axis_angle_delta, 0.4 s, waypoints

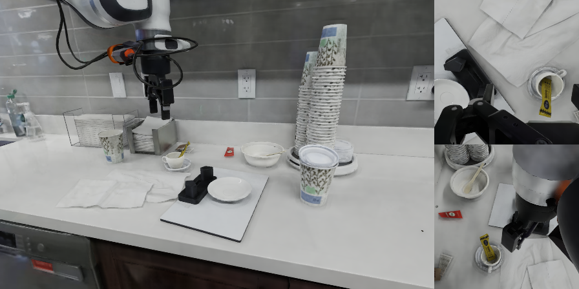R 537 -54 213, -2 4 -100, 32 95 3, 88. Camera 130 -571 356, 74 58 -34, 60 -80 -3

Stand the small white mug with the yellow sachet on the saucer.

position: 8.4 5.4 -10.2; rotation: -0.17 -0.10 -0.98 12.9
